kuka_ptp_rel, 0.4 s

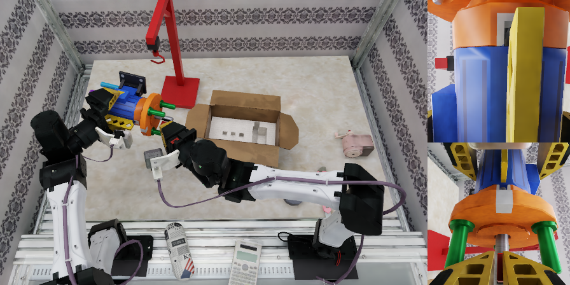R joints 72 91 66 22 29 -79, 231 139 320, 73 68 -5, 14 -7 99, 5. L joints 21 48 46 -10 53 98, 291 258 329, 81 -57 -14, -13 6 -99, 86. Camera -169 3 956, 49 2 -87, 0 -100 -2

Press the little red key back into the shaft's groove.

R: PTP_REL {A1 -1.02, A2 0.03, A3 0.06, A4 -0.14, A5 0.54, A6 0.03}
R: GRIP(0.0)
L: PTP_REL {A1 0.00, A2 0.00, A3 0.00, A4 0.03, A5 -0.16, A6 0.00}
L: GRIP(45.7)
